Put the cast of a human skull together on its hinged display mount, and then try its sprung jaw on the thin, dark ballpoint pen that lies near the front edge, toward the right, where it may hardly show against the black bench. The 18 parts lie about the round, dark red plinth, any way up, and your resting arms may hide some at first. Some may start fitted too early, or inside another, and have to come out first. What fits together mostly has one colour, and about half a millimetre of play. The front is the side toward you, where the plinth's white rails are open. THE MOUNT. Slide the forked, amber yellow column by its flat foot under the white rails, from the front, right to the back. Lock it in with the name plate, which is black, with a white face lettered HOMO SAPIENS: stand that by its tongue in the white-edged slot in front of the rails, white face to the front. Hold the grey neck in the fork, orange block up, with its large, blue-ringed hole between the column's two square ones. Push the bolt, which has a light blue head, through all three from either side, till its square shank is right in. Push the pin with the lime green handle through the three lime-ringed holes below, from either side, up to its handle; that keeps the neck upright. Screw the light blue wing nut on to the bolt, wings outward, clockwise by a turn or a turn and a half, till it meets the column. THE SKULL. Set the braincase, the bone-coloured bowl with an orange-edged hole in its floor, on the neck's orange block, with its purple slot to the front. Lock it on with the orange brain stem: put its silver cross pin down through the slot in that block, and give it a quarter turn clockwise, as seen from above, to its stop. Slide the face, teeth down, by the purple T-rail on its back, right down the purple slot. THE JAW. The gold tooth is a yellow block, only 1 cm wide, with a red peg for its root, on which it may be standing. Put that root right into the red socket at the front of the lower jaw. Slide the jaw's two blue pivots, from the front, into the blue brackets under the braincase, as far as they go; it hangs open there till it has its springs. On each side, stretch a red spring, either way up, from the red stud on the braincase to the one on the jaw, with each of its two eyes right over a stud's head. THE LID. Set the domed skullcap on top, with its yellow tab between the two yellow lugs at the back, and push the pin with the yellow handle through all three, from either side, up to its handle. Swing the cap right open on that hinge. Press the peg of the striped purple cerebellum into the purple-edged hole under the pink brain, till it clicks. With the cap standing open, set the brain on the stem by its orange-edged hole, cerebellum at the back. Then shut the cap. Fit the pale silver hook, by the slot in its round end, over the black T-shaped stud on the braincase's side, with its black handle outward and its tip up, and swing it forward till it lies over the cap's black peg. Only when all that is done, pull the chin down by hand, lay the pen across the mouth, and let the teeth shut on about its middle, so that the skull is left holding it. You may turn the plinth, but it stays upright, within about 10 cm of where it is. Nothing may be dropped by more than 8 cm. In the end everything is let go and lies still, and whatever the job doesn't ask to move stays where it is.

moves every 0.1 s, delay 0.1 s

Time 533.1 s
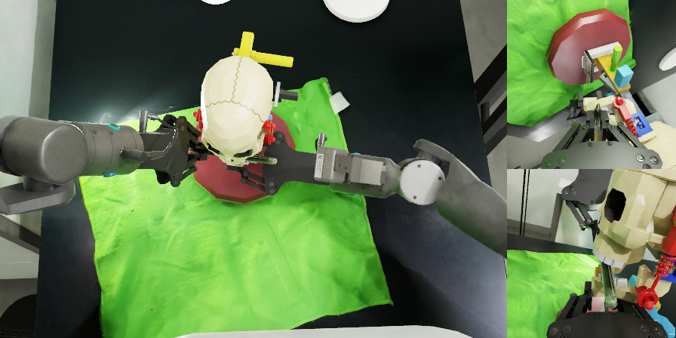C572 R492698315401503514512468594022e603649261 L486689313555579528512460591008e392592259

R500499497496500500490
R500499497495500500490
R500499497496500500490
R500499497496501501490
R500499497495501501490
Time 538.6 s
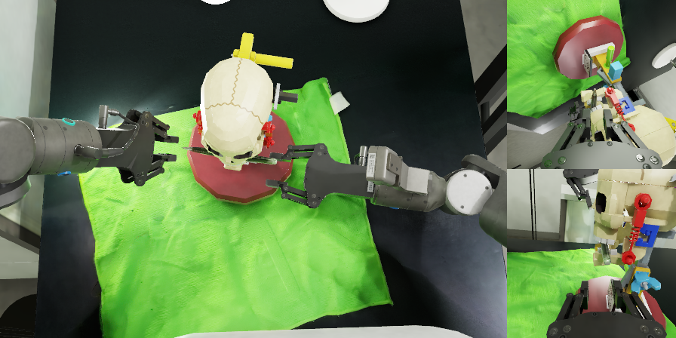C572 R507697310401503514513482597030e612645255 L476680310554579528512460591016e385591246

hold
hold
hold
hold
hold
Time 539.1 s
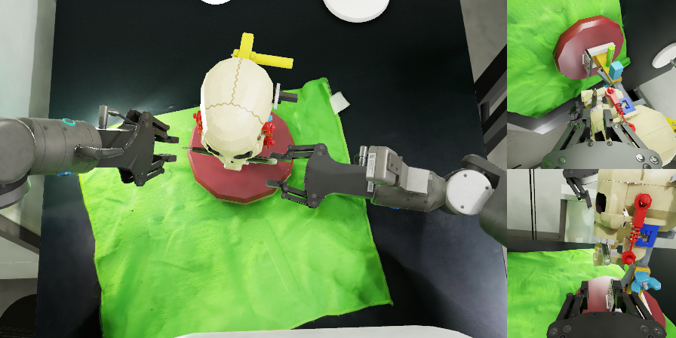C572 R507697310401503514513482597030e612645255 L476680310554579528512460591016e385591245

hold
hold
hold
hold
hold
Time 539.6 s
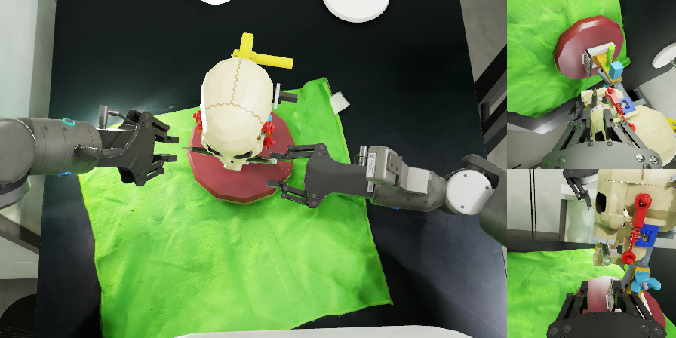C572 R507697310401503514513482597030e612645255 L476680310554579528512460591016e385591245

done
